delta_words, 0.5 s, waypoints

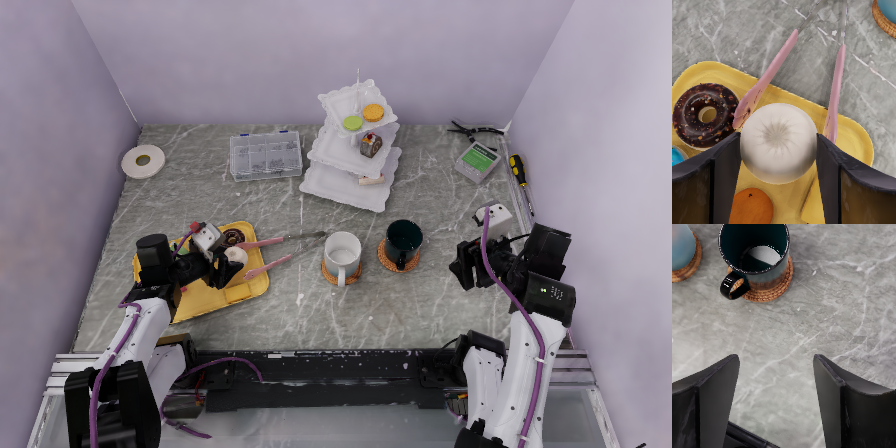R 284 747 367, -37 59 71, 89 0 46, 59. L -224 863 424, 67 36 65, 70 -2 -71, 53. Camera 944, 2 86 52, 100 -2 0

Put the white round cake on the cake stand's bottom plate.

R right 0 tipaway 0 open 1 L right 82 up 31 away 77 tipaway 5 ccw 5 tipright 2 close 11
